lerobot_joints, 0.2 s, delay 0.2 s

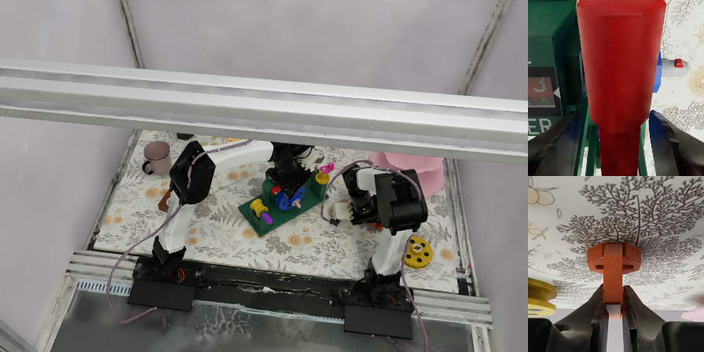R joints 17 95 47 -45 20 -82, 253 -319 29, 7 -33 -94, 98 18 1, 9. L joints -49 112 96 -54 3 -2, 266 -16 116, 20 -26 -94, -75 -66 2, 44. Camera -585 -59 1262, 62 8 -78, 13 -99 0
{"right_j1.pos": 17.2, "right_j2.pos": 94.7, "right_j3.pos": 47.2, "right_j4.pos": -45.0, "right_j5.pos": 19.9, "right_j6.pos": -82.2, "right_grip.pos": 10, "left_j1.pos": -49.4, "left_j2.pos": 112.3, "left_j3.pos": 95.6, "left_j4.pos": -54.4, "left_j5.pos": 2.7, "left_j6.pos": -1.9, "left_grip.pos": 51}

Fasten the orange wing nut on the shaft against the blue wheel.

{"right_j1.pos": 17.3, "right_j2.pos": 93.1, "right_j3.pos": 48.5, "right_j4.pos": -48.5, "right_j5.pos": 19.8, "right_j6.pos": -82.1, "right_grip.pos": 0, "left_j1.pos": -49.4, "left_j2.pos": 112.3, "left_j3.pos": 95.5, "left_j4.pos": -54.2, "left_j5.pos": 2.7, "left_j6.pos": -1.6, "left_grip.pos": 52}
